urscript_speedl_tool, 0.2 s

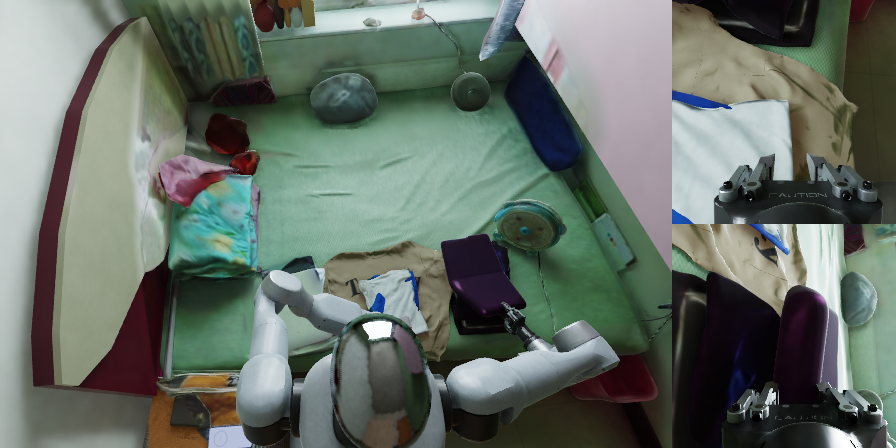R 599 1333 385, -29 41 87, -1 -91 42, 36. L 249 1397 288, 49 86 11, 23 0 -97, 37. Camera 1462, -2 87 49, 100 2 0

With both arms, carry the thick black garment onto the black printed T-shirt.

speedl(in_tool([0.001, -0.036, 0.000, 0.00, 0.00, 0.00]), a=5) # right
rq_move(255) # right
speedl(in_tool([0.000, 0.000, 0.000, 0.00, 0.00, 0.00]), a=5) # left
rq_move(167) # left
